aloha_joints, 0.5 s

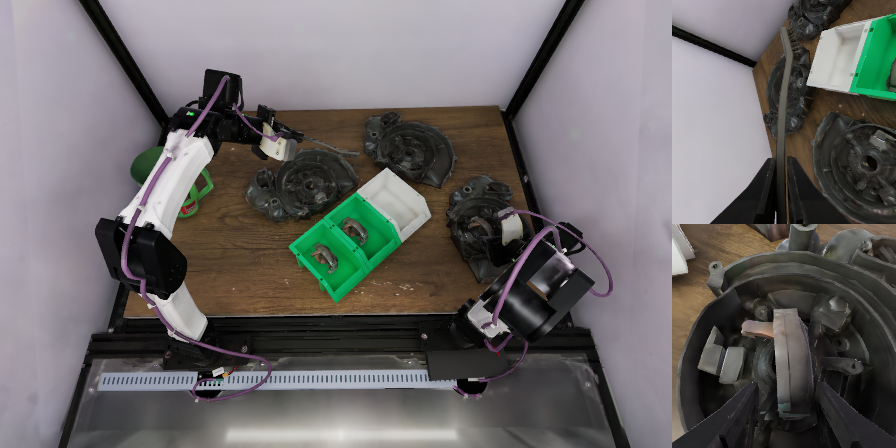R joints -53 78 26 -17 -42 -63, 236 -425 54, 70 19 -69, 31 -95 5, 37. L joints -18 103 102 -46 46 98, 398 51 303, 24 -82 -52, -60 30 -74, 6. Camera -141 -13 916, 46 -1 -89, -6 -100 -2
[-0.313, 1.804, 1.781, -0.808, 0.804, 1.713, 0.07, -0.919, 1.364, 0.461, -0.290, -0.735, -1.101, 0.43]

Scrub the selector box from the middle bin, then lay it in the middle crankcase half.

[-0.313, 1.804, 1.781, -0.808, 0.804, 1.713, 0.00, -0.624, 1.075, 0.645, -0.671, -0.609, -0.860, 0.43]
